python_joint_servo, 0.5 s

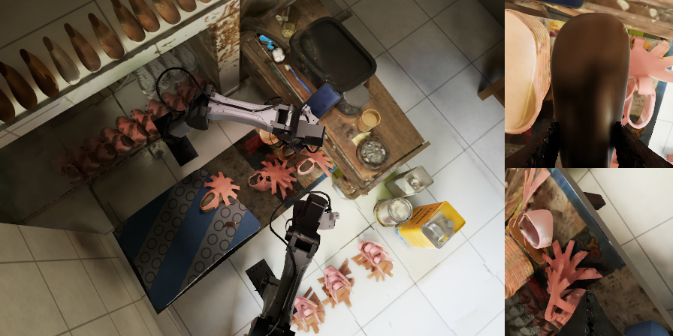R joints 35 68 55 -48 -4 72, 232 -155 162, 35 32 -88, -51 -72 -47, 0. L joints -45 119 118 -79 -12 -61, 334 45 174, 26 3 -97, 27 -96 4, 43. Camera 16 -180 1311, 13 19 -97, 84 -54 0
right.servo_j([0.604, 1.188, 0.960, -0.841, -0.066, 1.254])
right.gripper.move(0.000)
left.servo_j([-0.792, 2.085, 2.055, -1.371, -0.203, -1.061])
left.gripper.move(0.043)

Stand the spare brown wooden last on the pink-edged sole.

left.servo_j([-0.780, 2.148, 2.031, -1.344, -0.245, -1.118])
left.gripper.move(0.000)
